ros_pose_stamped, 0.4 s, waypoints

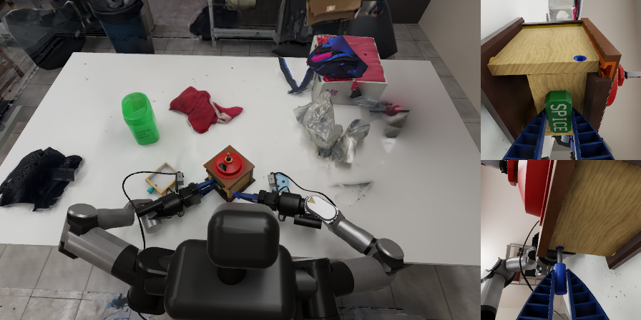R 331 0 99, 24 96 -13, 19 -18 -96, 14. L 390 104 76, 54 -84 -1, 1 -1 100, 28. Camera -130 -32 1051, 55 3 -83, 5 -100 0
right_pose: {position: {x: 0.3311, y: 0.0003, z: 0.0990}, orientation: {x: -0.752, y: 0.003, z: -0.155, w: 0.640}}
right_gripper: {position: 0.0136}
left_pose: {position: {x: 0.3905, y: 0.1036, z: 0.0763}, orientation: {x: 0.682, y: 0.202, z: 0.197, w: 0.675}}
left_gripper: {position: 0.0279}

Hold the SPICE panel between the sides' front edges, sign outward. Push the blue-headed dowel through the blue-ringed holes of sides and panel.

right_pose: {position: {x: 0.3375, y: 0.0069, z: 0.0990}, orientation: {x: -0.754, y: 0.002, z: -0.162, w: 0.637}}
right_gripper: {position: 0.0000}
left_pose: {position: {x: 0.3901, y: 0.1033, z: 0.0770}, orientation: {x: 0.681, y: 0.203, z: 0.197, w: 0.676}}
left_gripper: {position: 0.0000}
